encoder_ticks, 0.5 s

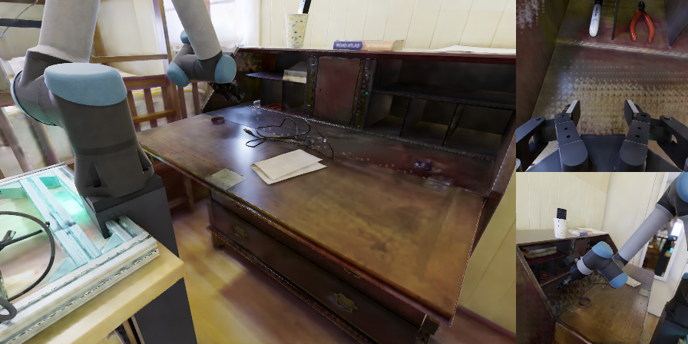R joints -165 -62 125 -190 -95 4, 555 267 67, 60 8 -79, 16 -99 3, 53. Camera -122 -557 285, 62 62 -47, 70 -71 0
170,1338,3471,-112,972,2092,53

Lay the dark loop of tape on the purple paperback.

111,1109,3620,161,1052,1970,80
